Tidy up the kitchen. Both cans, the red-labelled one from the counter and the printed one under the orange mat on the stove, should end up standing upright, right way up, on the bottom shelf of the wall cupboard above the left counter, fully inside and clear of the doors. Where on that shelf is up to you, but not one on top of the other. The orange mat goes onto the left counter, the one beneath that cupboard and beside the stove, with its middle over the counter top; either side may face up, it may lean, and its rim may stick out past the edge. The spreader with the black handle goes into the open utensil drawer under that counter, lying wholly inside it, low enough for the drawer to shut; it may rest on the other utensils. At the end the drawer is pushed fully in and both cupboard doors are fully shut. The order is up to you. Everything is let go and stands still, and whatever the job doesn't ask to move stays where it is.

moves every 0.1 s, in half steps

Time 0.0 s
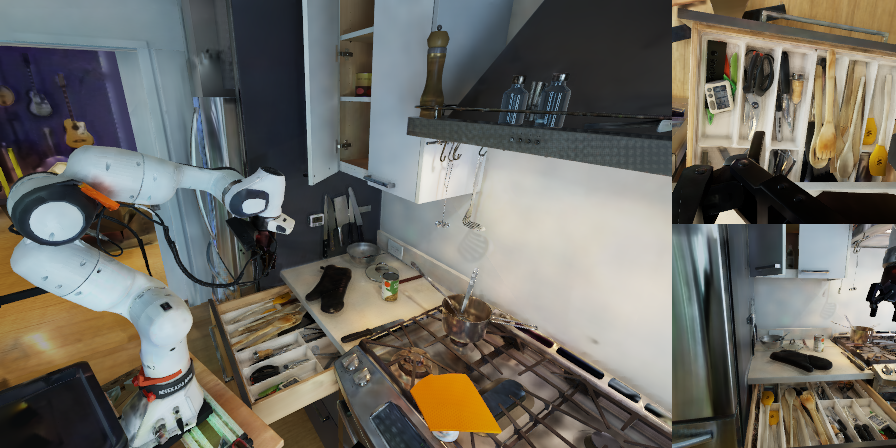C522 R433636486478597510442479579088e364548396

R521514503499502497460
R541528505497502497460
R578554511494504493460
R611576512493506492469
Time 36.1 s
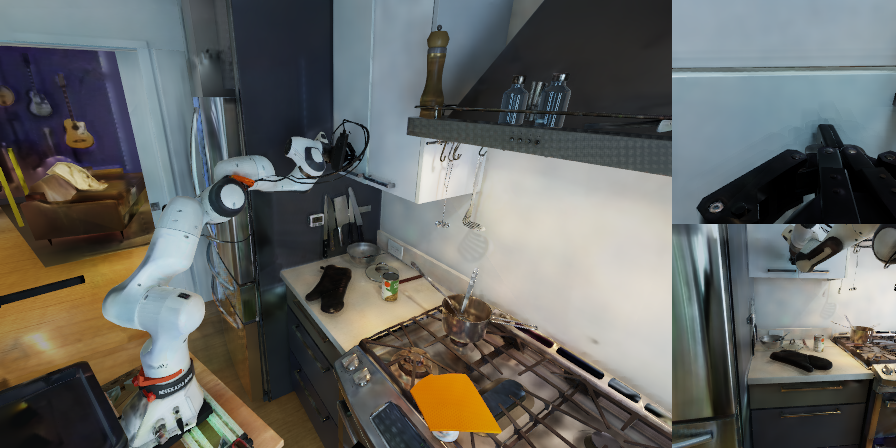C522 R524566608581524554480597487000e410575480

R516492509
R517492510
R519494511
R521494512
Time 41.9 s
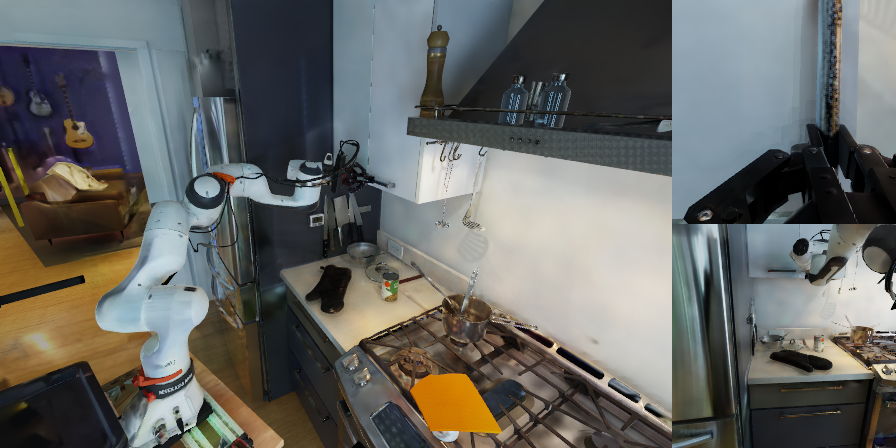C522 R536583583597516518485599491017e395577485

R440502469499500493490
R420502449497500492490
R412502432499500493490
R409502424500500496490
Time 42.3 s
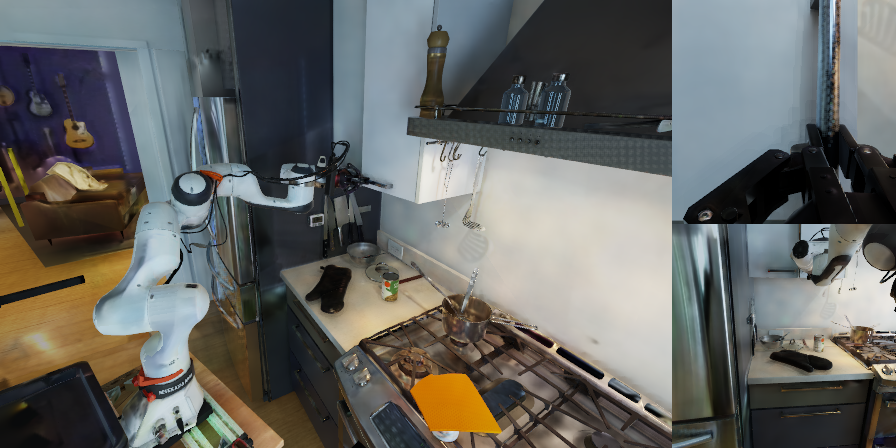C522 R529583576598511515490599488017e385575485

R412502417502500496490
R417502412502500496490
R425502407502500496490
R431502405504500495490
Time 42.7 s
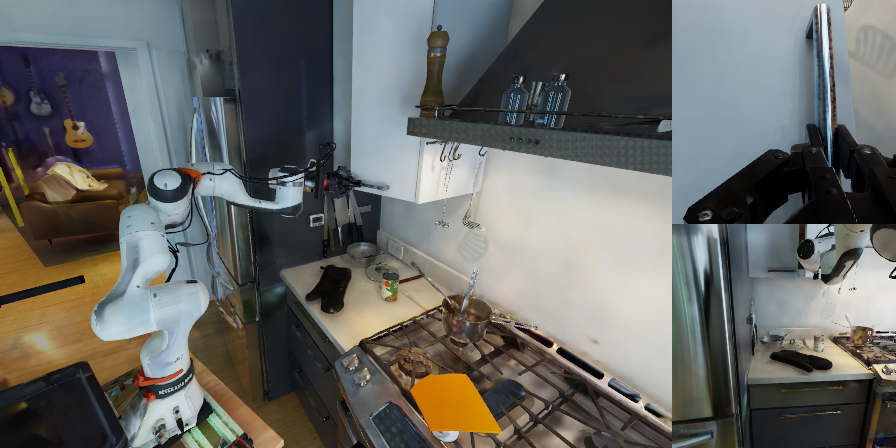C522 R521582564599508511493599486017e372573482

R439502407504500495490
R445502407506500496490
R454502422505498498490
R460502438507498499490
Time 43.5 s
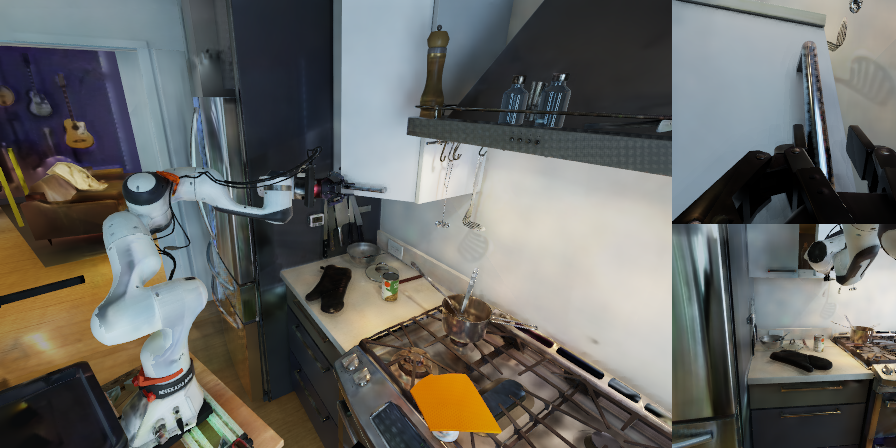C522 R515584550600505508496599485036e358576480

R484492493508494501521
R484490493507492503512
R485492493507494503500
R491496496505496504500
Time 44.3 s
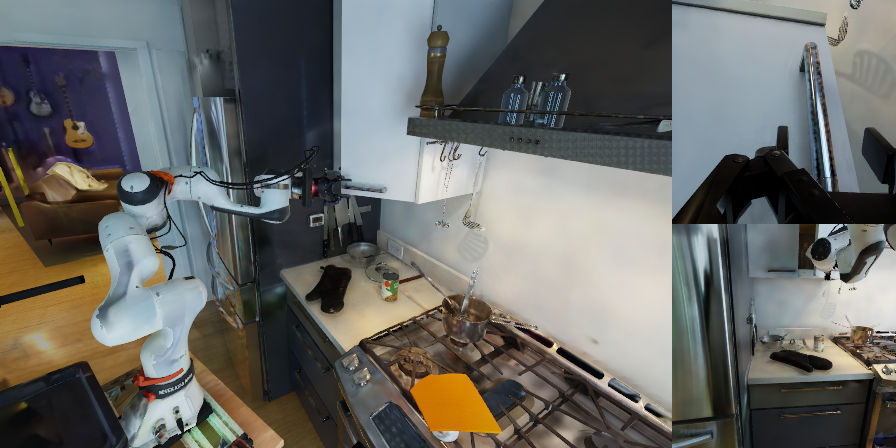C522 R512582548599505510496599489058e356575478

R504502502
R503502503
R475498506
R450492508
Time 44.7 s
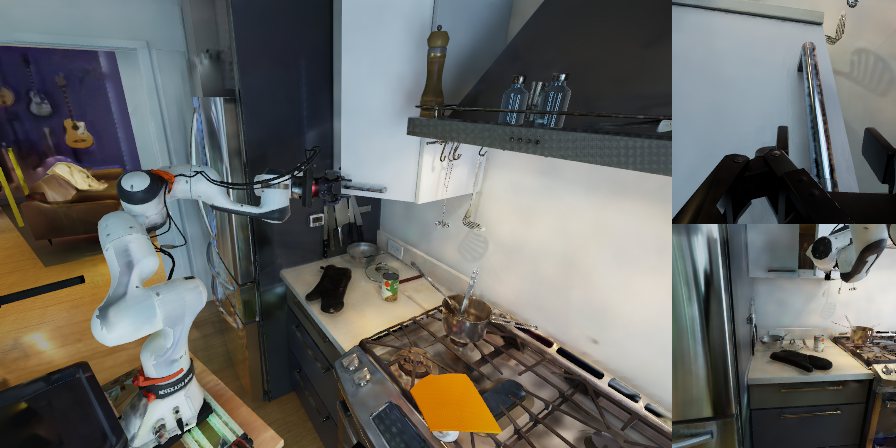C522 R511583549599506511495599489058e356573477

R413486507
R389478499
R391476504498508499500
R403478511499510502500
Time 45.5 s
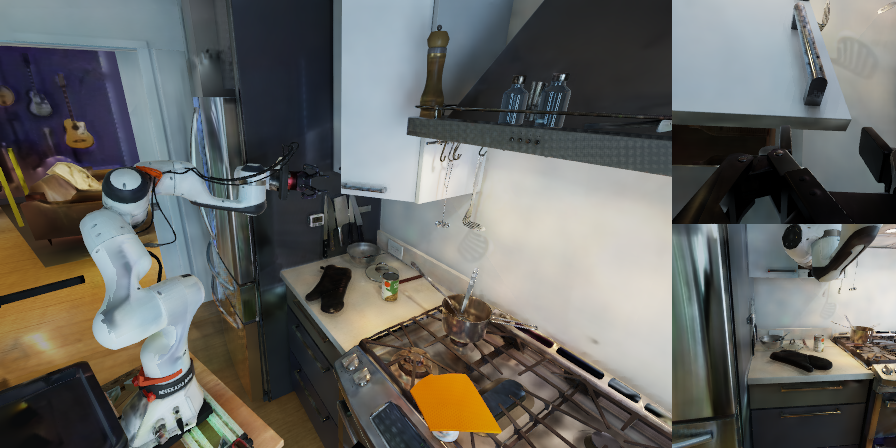C522 R491581563599511503489599494049e352570471

R569482621513526521460
R576482604510524517460
R590490553505518513466
R601502514500514509475
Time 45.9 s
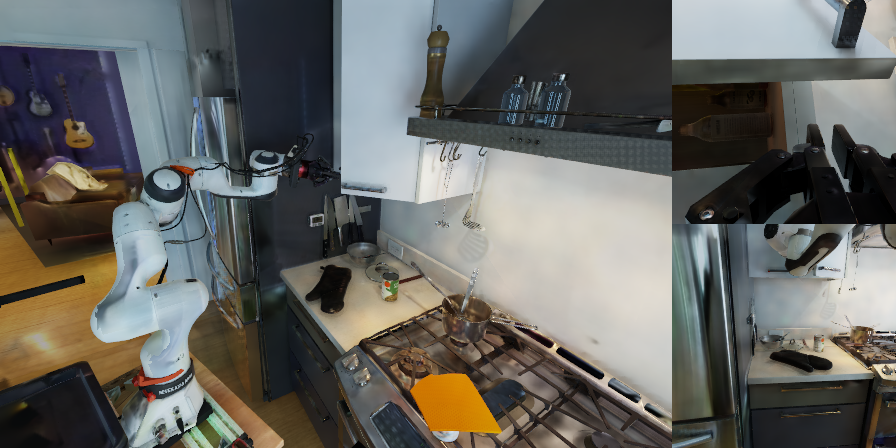C522 R502576576598518496482598502010e370572481

R595518479498510505485
R582530458495508506495
R547538449493506506500
R517540446493502506500
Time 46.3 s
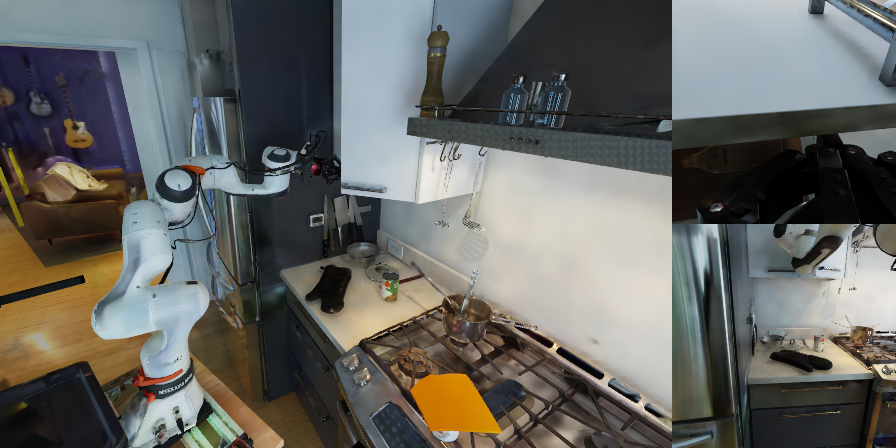C522 R514574570598519491481598505000e376571481

R494542440493502506500
R480544432493504506500
R471544408494512504500
R468544391497518503500
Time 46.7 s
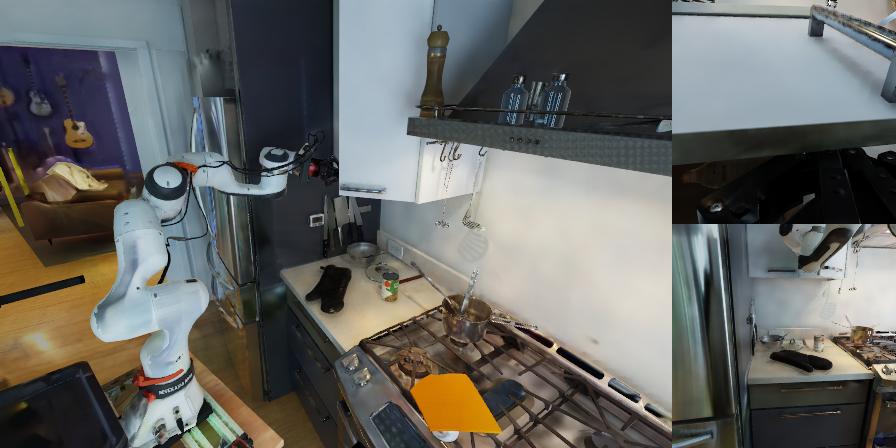C522 R512574563598520490481598503000e372568478

R468542372498524504500
R469540359498528504500
R476534349498530504500
R483530348499532502500
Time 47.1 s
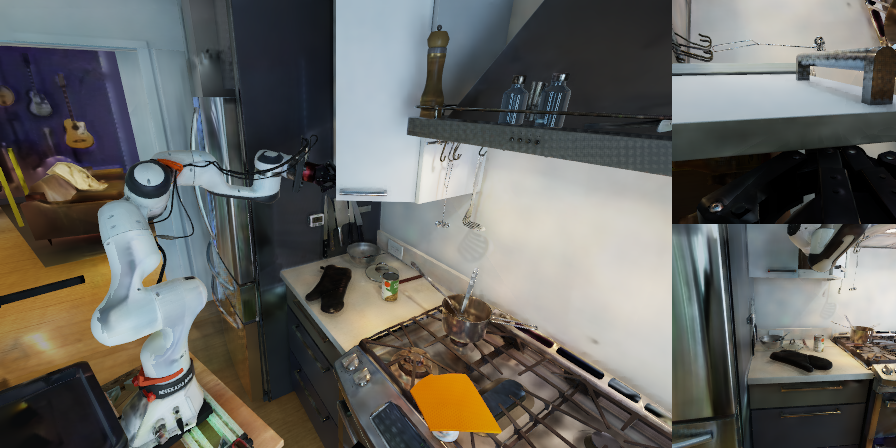C522 R508576544595521479479598505000e364564471

R492524345500532500500
R501518345500534500500
R511512347499534497500
R517506350499534497500
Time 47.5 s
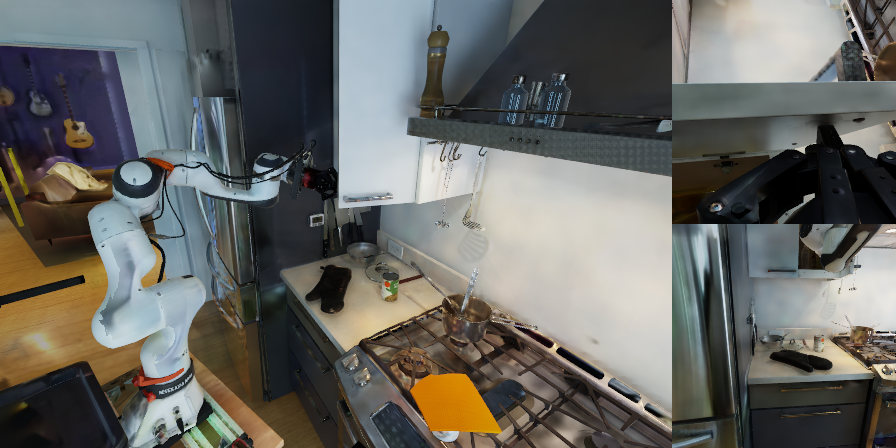C522 R510579523591522466478597506000e360562467

R528502355500532496500
R534496360502532495500
R537492374502530495500
R539488388501530494500
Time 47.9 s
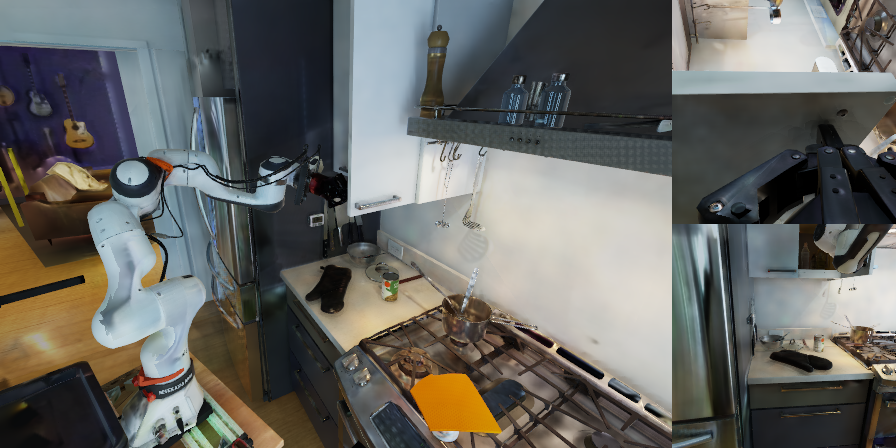C522 R516581505586523455478597509000e361561466

R532486414501524492500
R523482434501520492500
R510482458501516492500
R500480476501512492500
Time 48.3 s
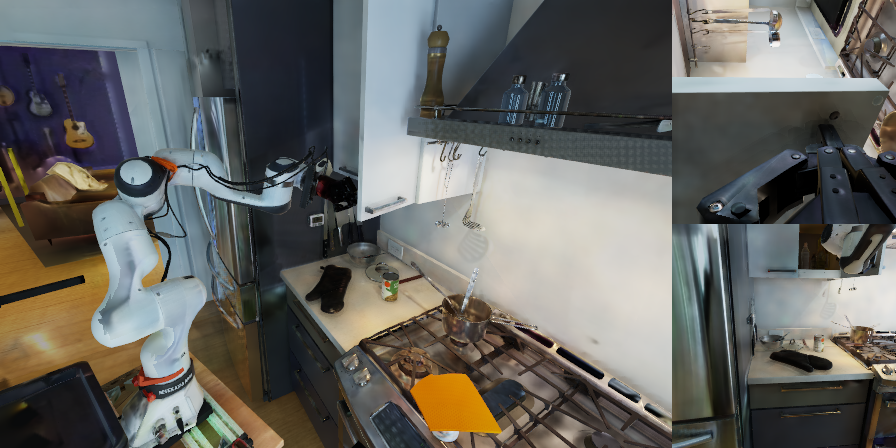C522 R520581496583524450478597510000e364560467

R495480487501510492500
R493480490501508492500
R493480490501508492500
R493480490501508492500
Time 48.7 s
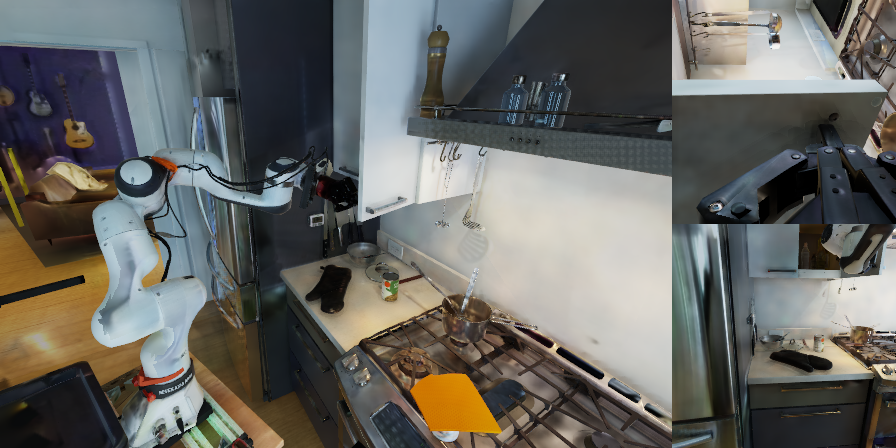C522 R520581495582524449479597511000e364560467

R494480493500508491500
R495482496499506493500
R498486499498504495500
R499490502
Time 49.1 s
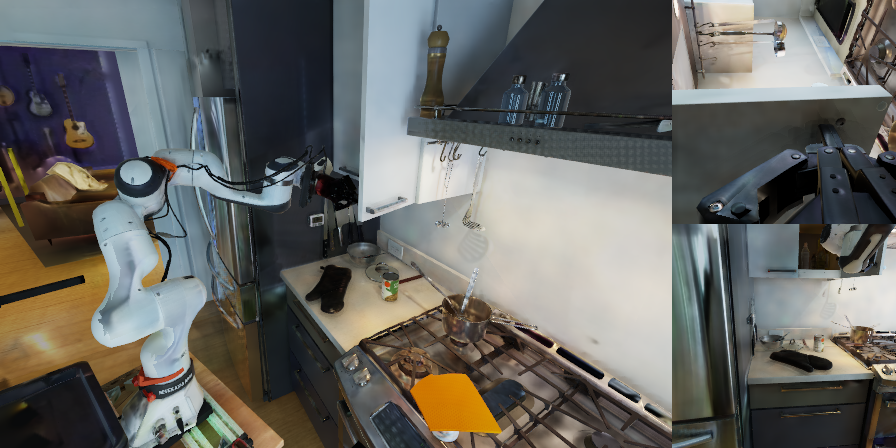C522 R519579494582522446482598512000e364561467

R502494501
hold
R502502501
R501504503
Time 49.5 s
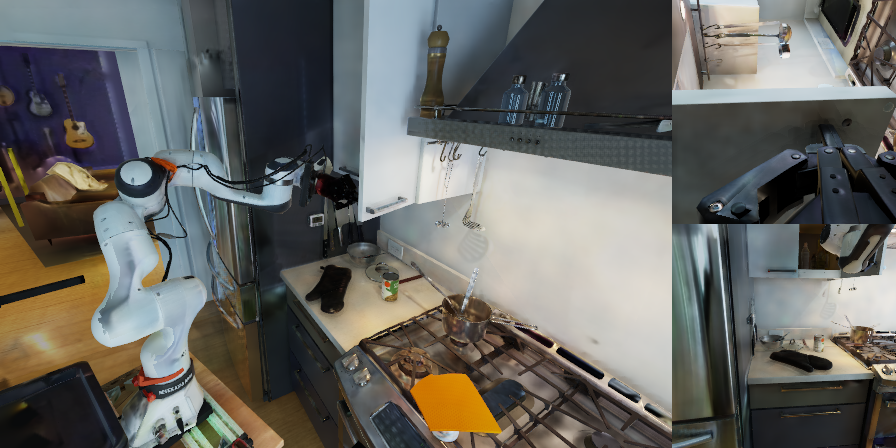C522 R520578494581520446483598511000e363562468

R501504503
R501504503
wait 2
R487518510503500503500
R474536519504500506500
R450566533507504510500
R429590541510506513500
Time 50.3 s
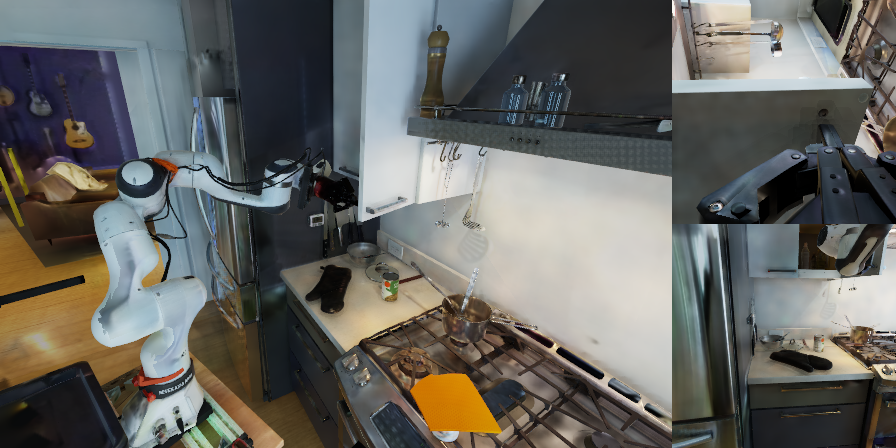C522 R518582497581522446481597512000e363562468

R425608521510508511500
R430616499509508510500
R458618446505508504500
R482620404504508502500
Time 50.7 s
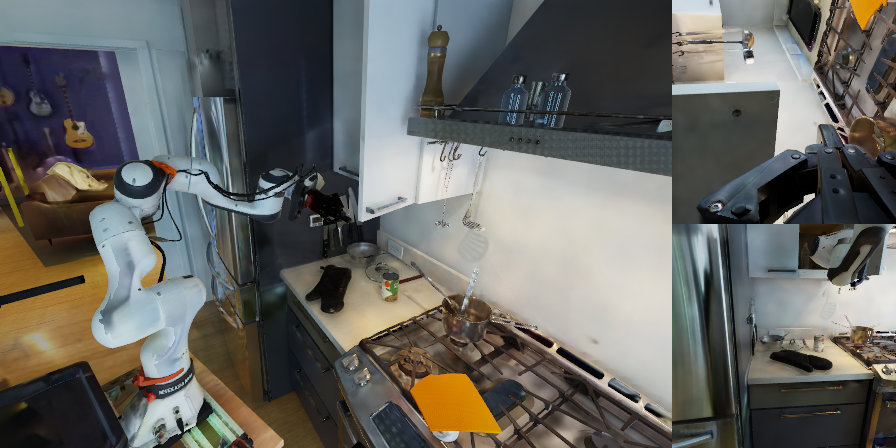C522 R509599499577528444477596517000e360563468

R502618374501506498540
R514614362500504496540
R518608357499502493540
R520604358499500493540
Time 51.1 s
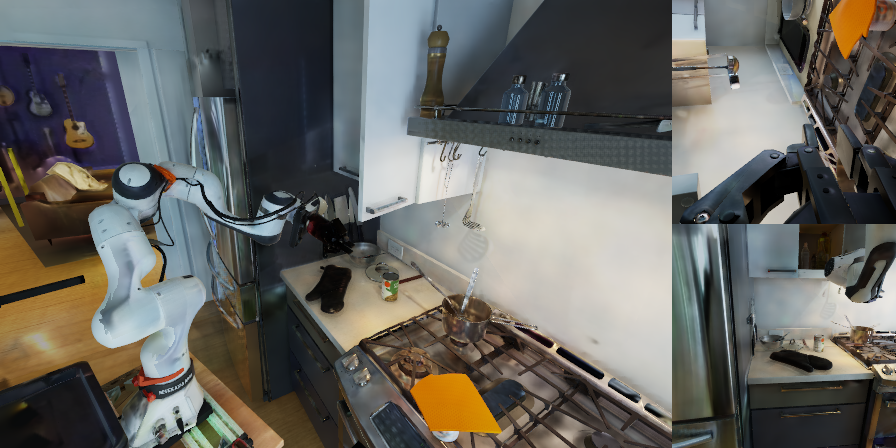C522 R511617480575528440478596518026e358565470

R522602359499500493535
R522600357498500490526
R522600357498502490517
R520602358498502490508
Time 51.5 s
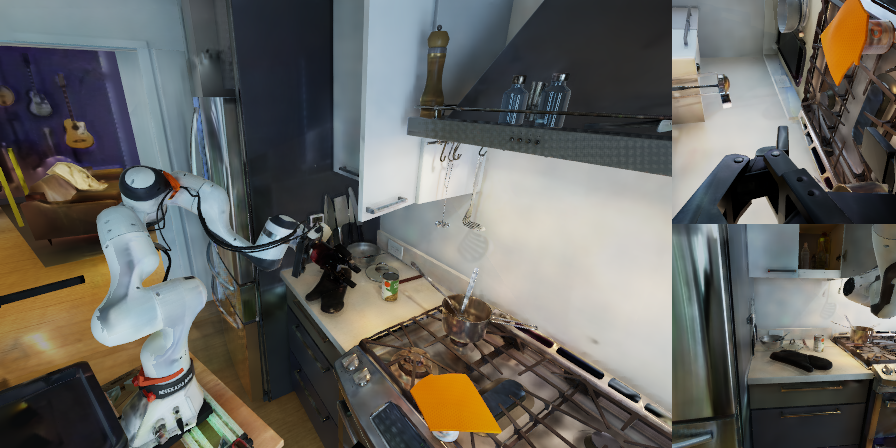C522 R515632461575526439481596518058e361570476

R525600360496502489500
R529598362494502489500
R541596365490502487500
R551594367489502484500
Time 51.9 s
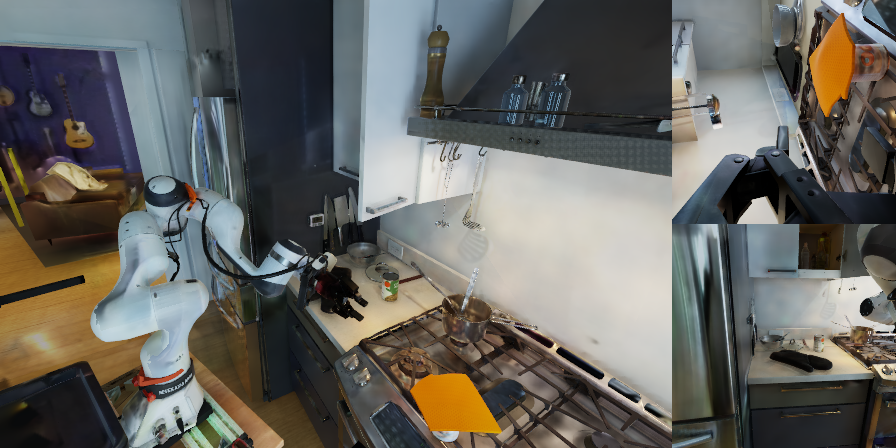C522 R520649443575523438485597518058e369584488

R565590374486502483500
R580586380482500481500
R590576396479498479500
R595568409477496479500
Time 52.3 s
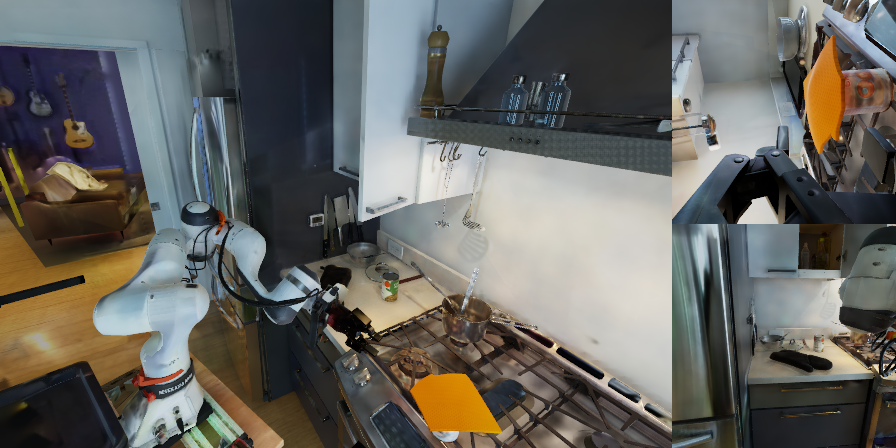C522 R529664426574515435492599514058e384610499

R588552425479494479500
R577540440481494483500
R558522458487494485500e552612486
R544510471490496489500e541564487
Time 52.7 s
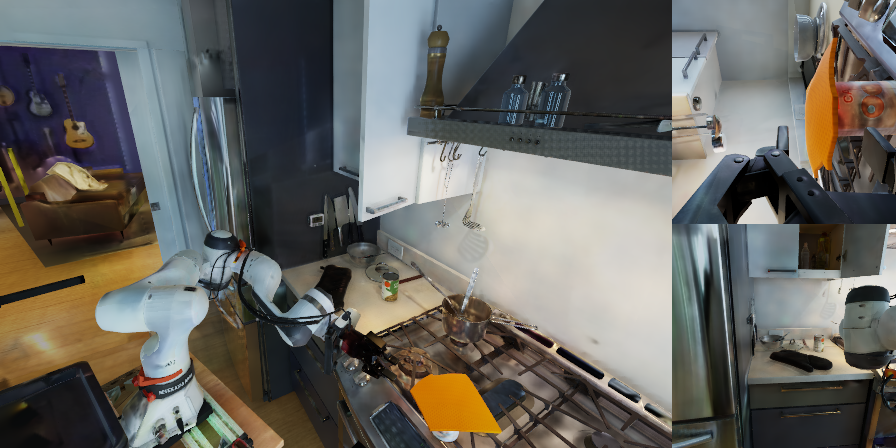C522 R540674417576504435499600505058e395634500

R525494483494498493500
R514482489
R504476491
R498474490
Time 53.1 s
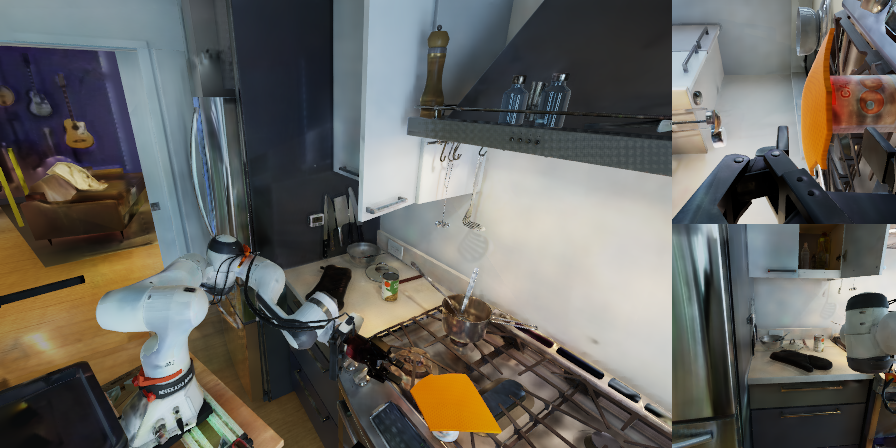C522 R543676417577503436500600505058e398638499

R495474487
R496474485
R495476487
R494482489
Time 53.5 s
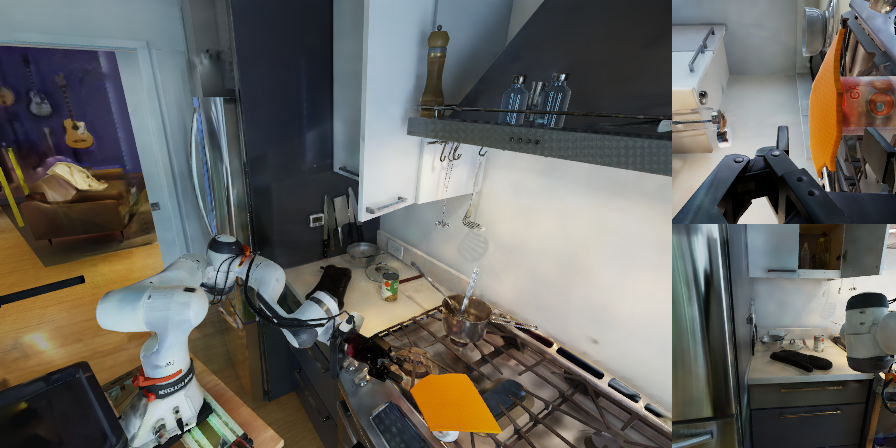C522 R543673416577501436501600503058e398638499

R493490490
R492496494
R494502499
R495502502
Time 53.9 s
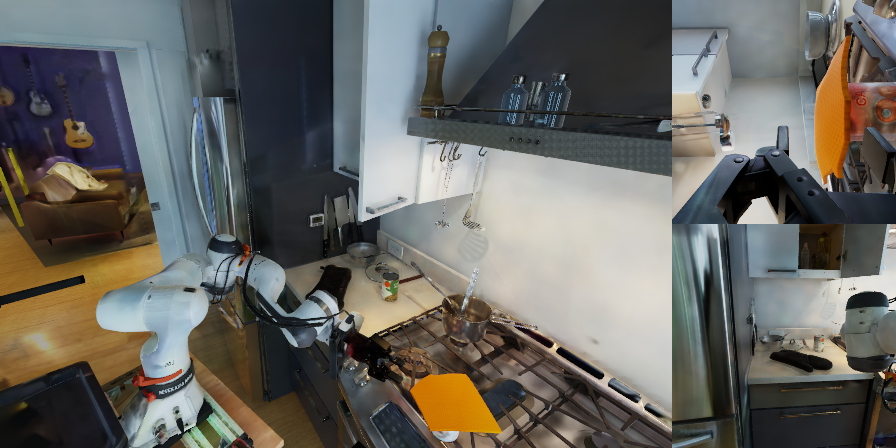C522 R543672415576501435502600503058e398637499

R497502503
R498502504
hold
hold
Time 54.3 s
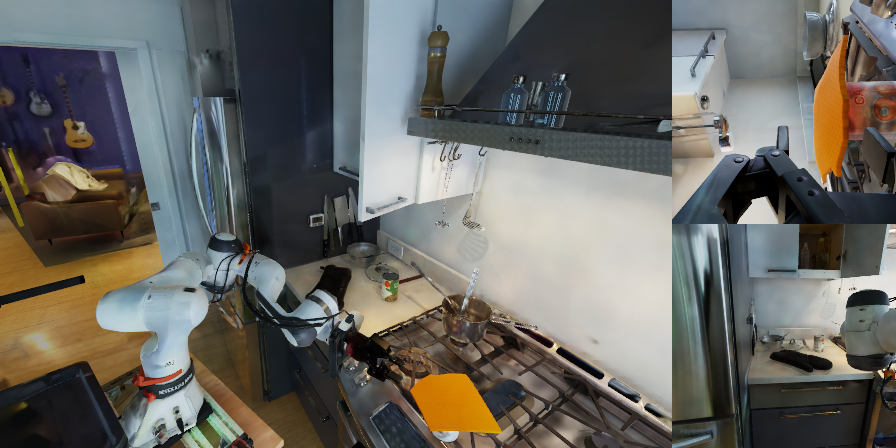C522 R542672415576501435502600504058e398636499

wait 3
R513508490495498498500
R529516480490498493500
R545520468486498492500e548542482
R562524460485498489500e565546477
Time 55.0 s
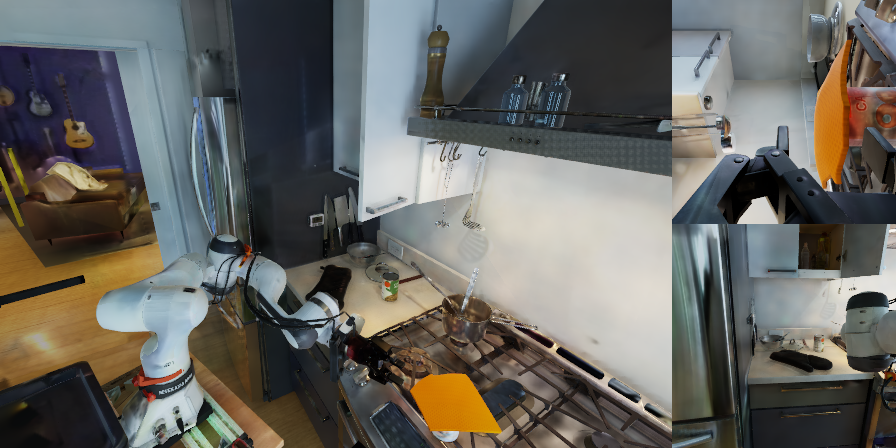C522 R544673413576498435503600500058e400638498

R572524457489498491500
R575520459493498492500
R566516464496496494500
R557512471497496497500e563506478
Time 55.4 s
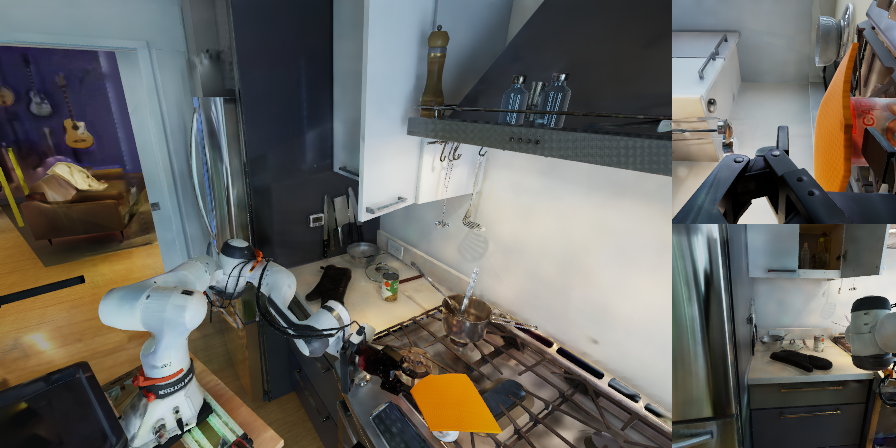C522 R550675407575494434505600497058e408640496

R540508483497494497460e544502485
R529508493499496497460
R521510498501498498460
R513512499503498499460
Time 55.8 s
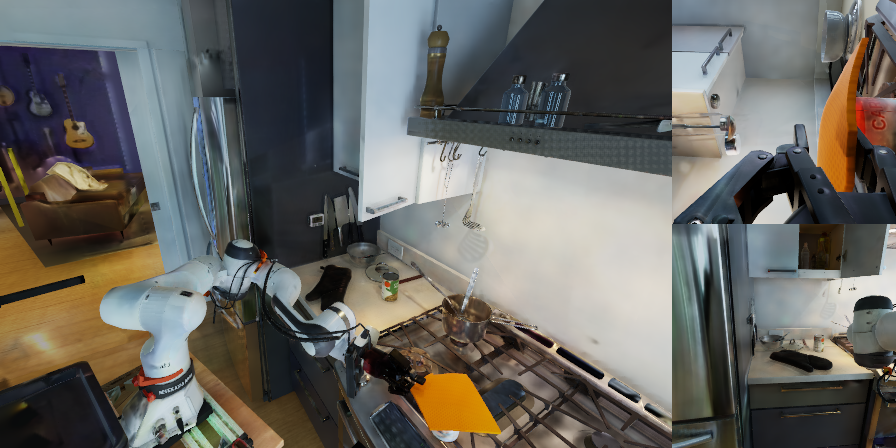C522 R554674406576492436507600495029e413640494

R510512498503498499466
R509512495503500499475
R507512494502500501485
R507510494502500501493
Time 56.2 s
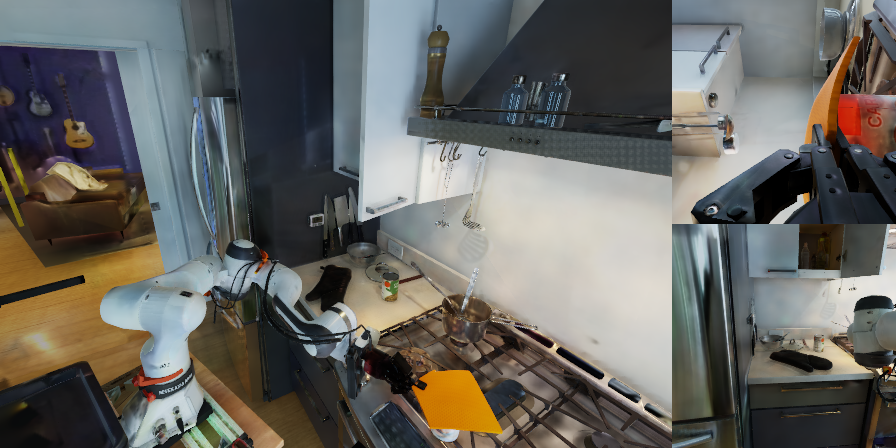C522 R555676406577492436507600496007e413640494

R503504497500500500493
R501500498500500500493
hold
hold
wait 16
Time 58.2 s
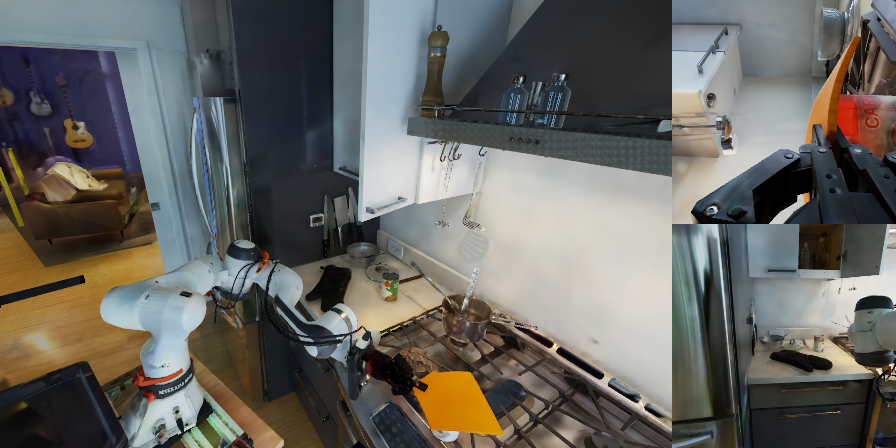C522 R556676405577493436506600496007e414640494

R497476503
R492454507
R482438525e479434517
R473434541502496501493e468410523
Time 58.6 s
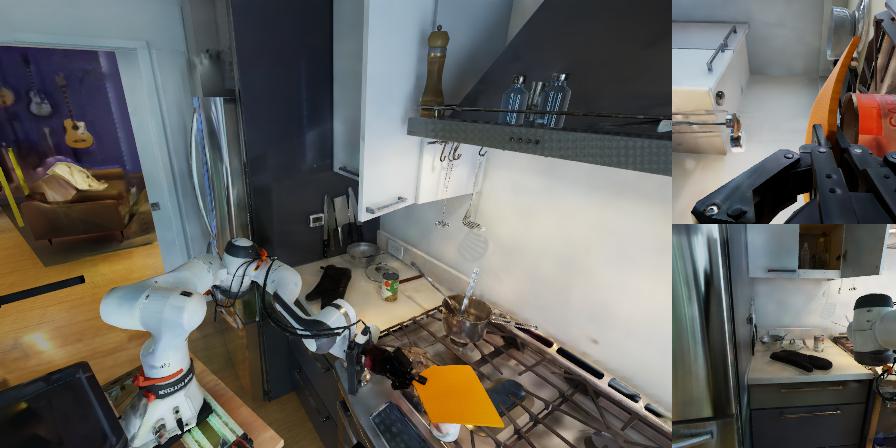C522 R555671406577491437507600494007e413639495

R454456578504492500493
R438476608506488501493
R426496636506484501493e395400530
R416506649502482501493e383404522
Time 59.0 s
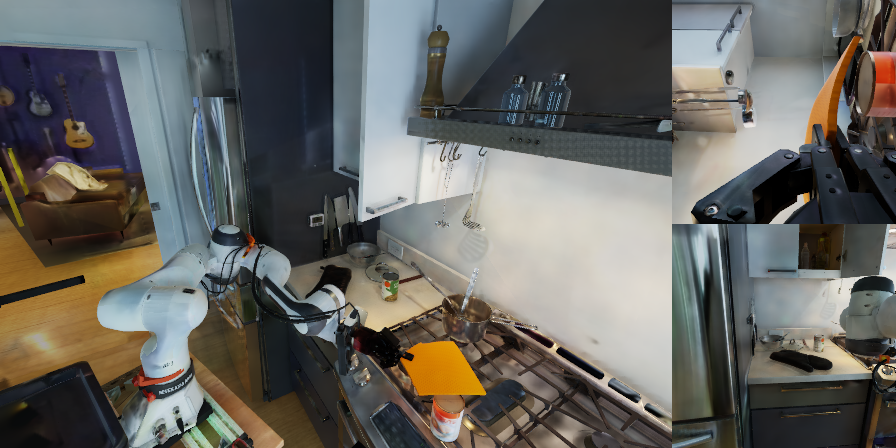C522 R549665420581491442508600496007e403628499

R413512652502482501493
R412512649502484501493
R412510643502484501493
R413510636500484500493
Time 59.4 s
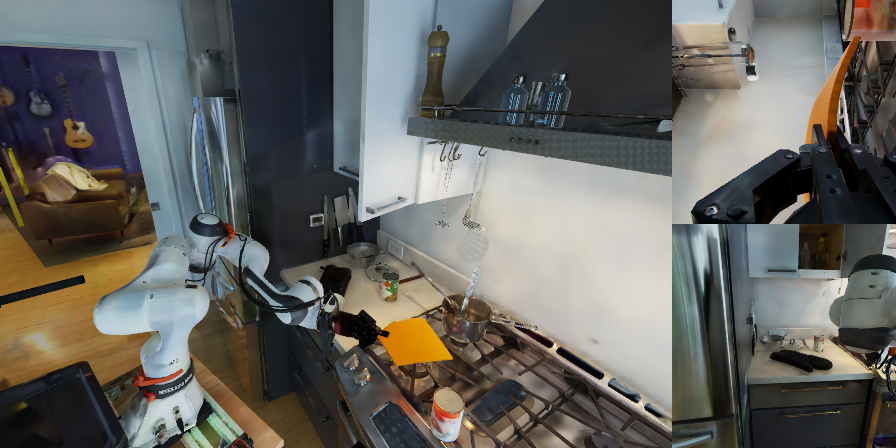C522 R537668445588491452509600498007e384618501

R411512631500480500493
R408514628500478500493e397460480
R404520621499472497493e395472475
R399524619502468496493
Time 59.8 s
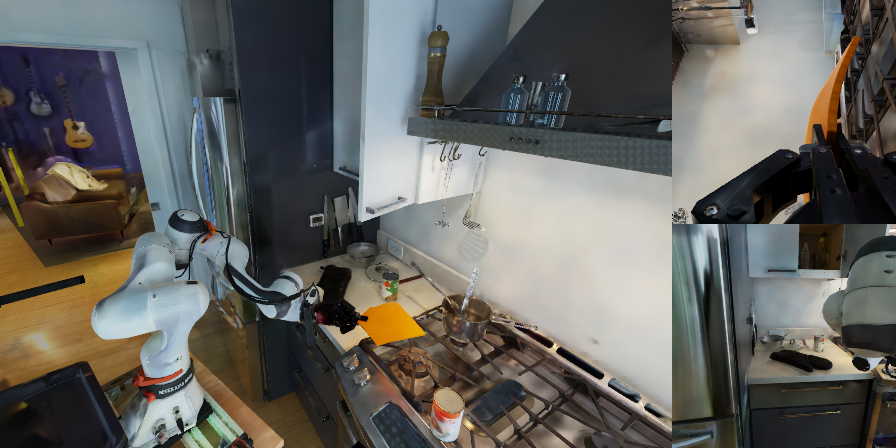C522 R523671467594491466509600498007e367614499

R395530613502462495493
R392532609502456495493
R392536605503454493493
R394536600503452493493
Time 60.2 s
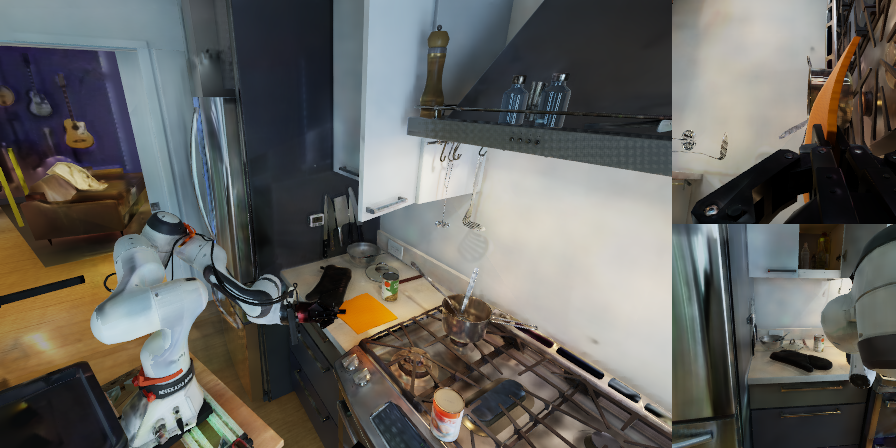C522 R503679488599492490508600502007e348614492

R413548582502458490493e425542462
R434558565502464490493e450554475
R469568534502478490493
R499576513501490492493
